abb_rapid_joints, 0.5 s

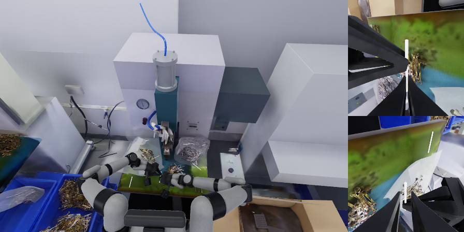R joints -49 47 -86 -115 -60 -1 -20, 343 43 116, 30 64 -71, 4 74 67, 16. L joints -51 45 -71 -89 -62 -47 -4, 379 53 113, -4 -67 -74, 6 74 -67, 2. Camera -122 -59 1201, 69 2 -72, 3 -100 0
T_ROB_R: MoveAbsJ [-49.4,47.3,-86.3,-115.0,-59.7,-0.6,-20.0], vmax, fine, tool0;
T_ROB_R: g_MoveTo 16.0;
T_ROB_L: MoveAbsJ [-51.1,45.4,-70.6,-88.7,-62.3,-46.9,-4.1], vmax, fine, tool0;
T_ROB_L: g_MoveTo 2.2;

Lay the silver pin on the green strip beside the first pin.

T_ROB_R: MoveAbsJ [-56.6,52.8,-86.1,-115.4,-59.7,-11.0,-19.8], vmax, fine, tool0;
T_ROB_R: g_MoveTo 16.5;
T_ROB_L: MoveAbsJ [-54.7,50.0,-72.1,-88.4,-63.3,-49.8,-8.1], vmax, fine, tool0;
T_ROB_L: g_MoveTo 0.5;
